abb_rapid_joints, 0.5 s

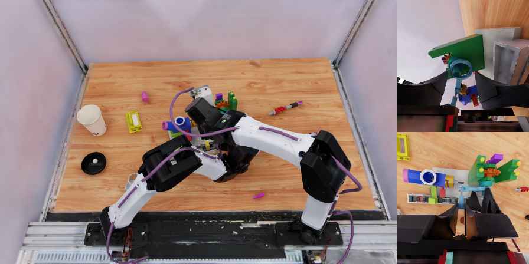R joints 52 102 81 -31 26 22, 319 8 149, 68 18 -71, 33 -94 8, 13. L joints -63 134 74 37 -63 83, 372 -51 83, 98 4 -18, -19 23 -96, 72. Camera -179 3 955, 51 4 -86, 1 -100 -4
T_ROB_R: MoveAbsJ [52.4,102.0,80.6,-30.8,25.6,22.4], vmax, fine, tool0;
T_ROB_R: g_MoveTo 13.2;
T_ROB_L: MoveAbsJ [-62.7,134.0,74.2,37.1,-62.8,82.9], vmax, fine, tool0;
T_ROB_L: g_MoveTo 71.7;

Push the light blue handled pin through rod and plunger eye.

T_ROB_R: MoveAbsJ [52.4,102.0,80.8,-30.9,25.6,22.4], vmax, fine, tool0;
T_ROB_R: g_MoveTo 0.0;
T_ROB_L: MoveAbsJ [-61.4,134.2,74.7,37.9,-60.9,84.3], vmax, fine, tool0;
T_ROB_L: g_MoveTo 31.6;
